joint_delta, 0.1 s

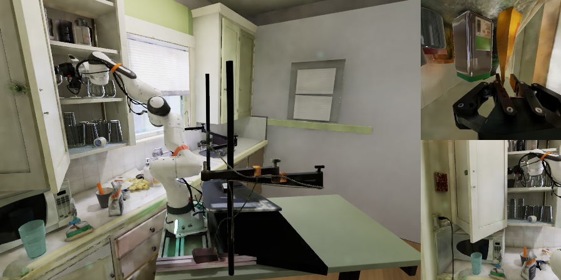R joints 95 -36 -87 -65 27 123 -60, 683 -145 802, 74 66 -12, -67 74 -1, 27. Camera -94 1001 715, -7 -97 -23, -100 8 0

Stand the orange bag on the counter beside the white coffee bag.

R527497481519490491508501
